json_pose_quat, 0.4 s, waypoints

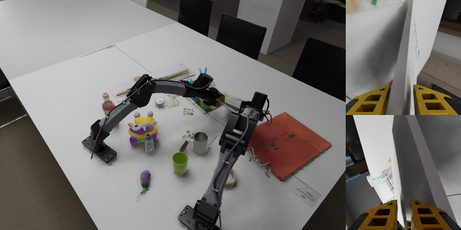R 590 -156 129, 64 53 -57, -58 -15 -80, 10. L 602 -28 113, 68 -51 -53, 55 -12 83, 20. Camera -357 -445 956, 57 45 -69, 62 -78 0
{"right": {"position": [0.590, -0.156, 0.129], "rotation": [0.444, -0.745, 0.477, -0.142], "gripper": 0.010}, "left": {"position": [0.602, -0.028, 0.113], "rotation": [0.458, 0.730, 0.479, 0.167], "gripper": 0.020}}

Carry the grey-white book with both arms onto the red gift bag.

{"right": {"position": [0.562, -0.163, 0.158], "rotation": [0.429, -0.678, 0.551, -0.229], "gripper": 0.063}, "left": {"position": [0.601, -0.029, 0.116], "rotation": [0.465, 0.728, 0.476, 0.166], "gripper": 0.000}}
